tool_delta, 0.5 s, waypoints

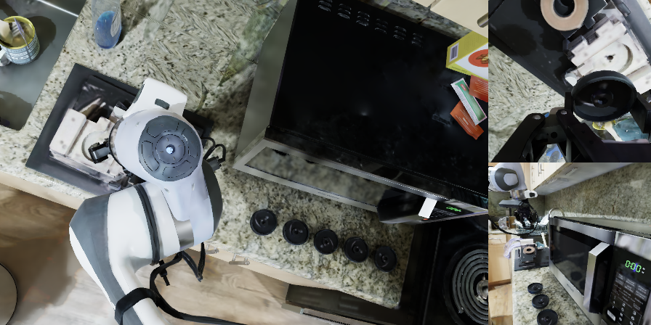R -20 792 220, -15 94 30, -89 0 -46, 59. Camera 1006, 24 95 22, 97 -24 0

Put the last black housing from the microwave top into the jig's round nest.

R491543588494498482460
